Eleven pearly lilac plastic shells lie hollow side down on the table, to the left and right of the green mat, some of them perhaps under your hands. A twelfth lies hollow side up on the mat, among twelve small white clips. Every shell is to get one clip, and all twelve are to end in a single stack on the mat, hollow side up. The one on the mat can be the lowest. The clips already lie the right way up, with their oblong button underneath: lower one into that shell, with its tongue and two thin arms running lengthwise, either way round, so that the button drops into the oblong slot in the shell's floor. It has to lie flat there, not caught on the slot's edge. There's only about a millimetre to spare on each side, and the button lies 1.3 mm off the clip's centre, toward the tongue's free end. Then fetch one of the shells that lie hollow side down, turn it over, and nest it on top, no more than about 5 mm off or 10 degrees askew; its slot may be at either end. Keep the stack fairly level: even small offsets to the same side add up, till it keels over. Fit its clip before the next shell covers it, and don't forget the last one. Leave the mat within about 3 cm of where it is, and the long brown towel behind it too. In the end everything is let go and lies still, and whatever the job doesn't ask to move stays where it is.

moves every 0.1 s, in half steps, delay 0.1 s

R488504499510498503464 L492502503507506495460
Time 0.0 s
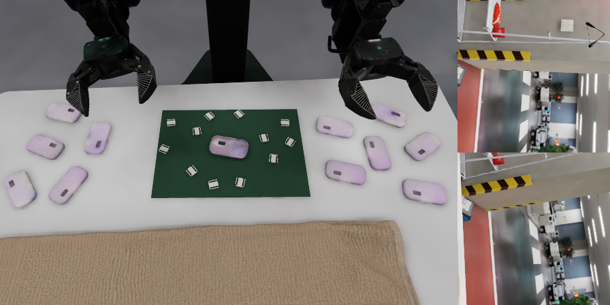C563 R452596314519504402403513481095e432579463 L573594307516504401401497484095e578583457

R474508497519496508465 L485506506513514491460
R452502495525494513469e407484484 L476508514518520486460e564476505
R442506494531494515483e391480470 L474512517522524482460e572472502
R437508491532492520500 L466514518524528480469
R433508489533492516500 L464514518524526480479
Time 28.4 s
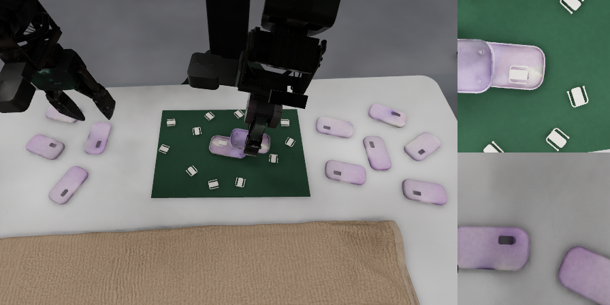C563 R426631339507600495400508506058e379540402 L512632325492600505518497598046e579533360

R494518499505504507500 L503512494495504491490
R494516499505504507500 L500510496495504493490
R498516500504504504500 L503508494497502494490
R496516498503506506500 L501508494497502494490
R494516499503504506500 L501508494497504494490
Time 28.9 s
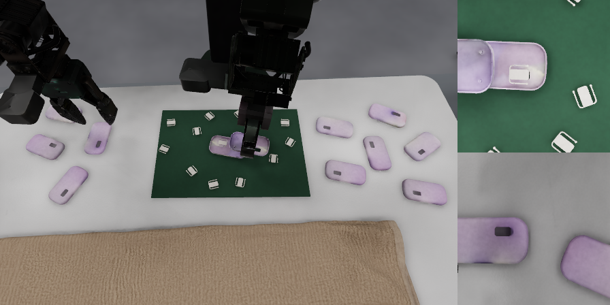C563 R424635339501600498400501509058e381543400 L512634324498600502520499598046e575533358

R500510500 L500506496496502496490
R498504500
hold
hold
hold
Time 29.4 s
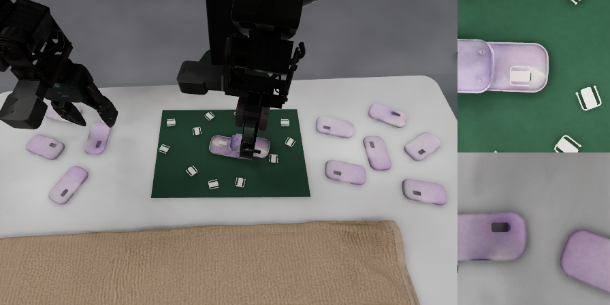C563 R424636339500600499400500510058e382544399 L512635324500600500521500598046e572534358

L479502504
L463506508
L455508511
L465508508
L473506507
L479506506
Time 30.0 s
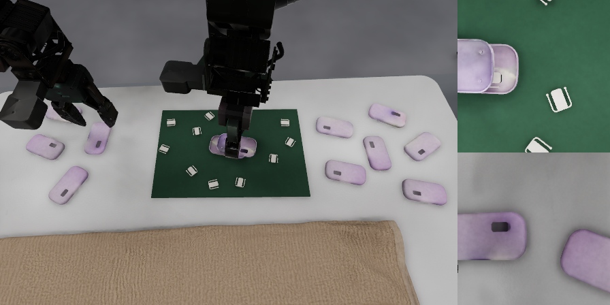C563 R424636339500600499400500510058e382544399 L504636325501600500522500598046e566535357

L483504506
L483504504
L485504504
L492508503
L498512502
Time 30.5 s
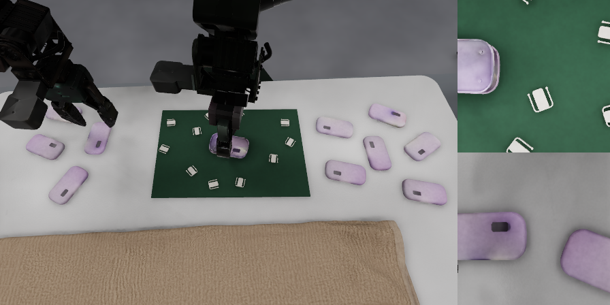C563 R424636339500600499400500510058e382544399 L501637326501600500521500598046e563537358

L498510502e499518506
L498506502e502514504
L499504506
L502502504
L502502504
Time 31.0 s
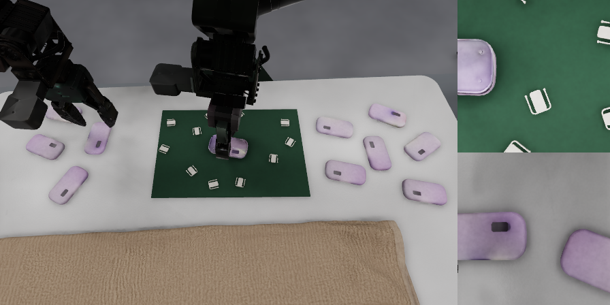C563 R424636339500600499400500510058e382544399 L500638326500600500521500598046e563539358

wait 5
L502500504
L502500504
hold
hold
hold
L498500496
L498500496
L498500496
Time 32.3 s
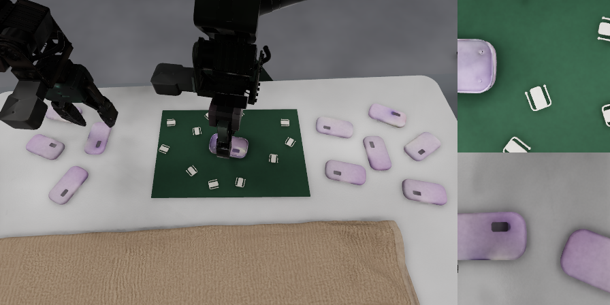C563 R424636339500600499400500510058e382544399 L501639326500600500521500598046e563539358

hold
hold
hold
L498498498500502500514
L498498498500502500514
L498498498500500500512
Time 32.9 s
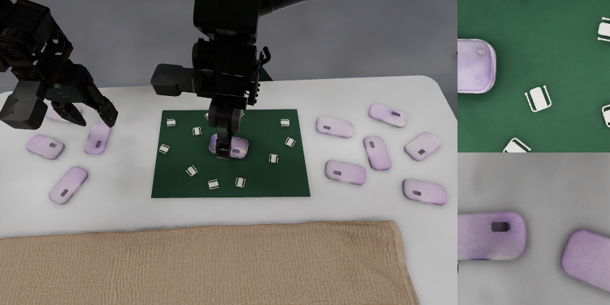C563 R424636339500600499400500510058e382544399 L500639326500600500522500598054e563539358

L500498498500500500506
hold
hold
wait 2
L500492500
L500482500
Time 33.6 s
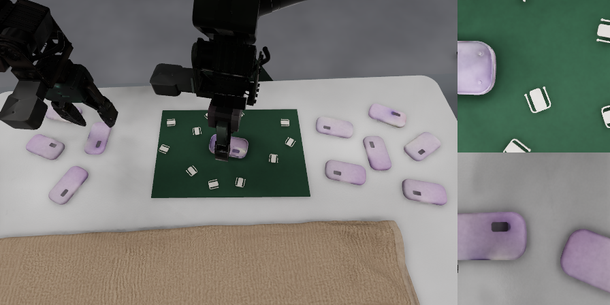C563 R424636339500600499400500510058e382544399 L500638326500600500522500598060e563539358

L502478502500490502500
L502478504500482502500
L504478517500472504469
L507478531499466506469
L507484543499464508475
